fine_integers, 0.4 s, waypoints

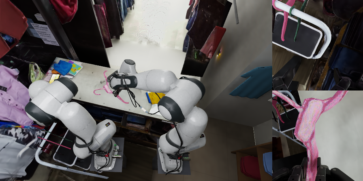R 373 183 160, -16 34 -93, 83 -47 -32, 24. L 235 651 22, 3 -1 -100, 99 15 3, 85. Camera -171 -3 1184, 50 3 -87, 3 -100 -1
37344,18261,16040,-24054,-13466,-338,2421,23461,65089,2203,20347,23574,235,8461

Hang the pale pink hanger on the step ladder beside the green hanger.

32798,16141,17406,-23247,-11047,-511,4,27282,61591,6399,17434,25280,-2043,8405
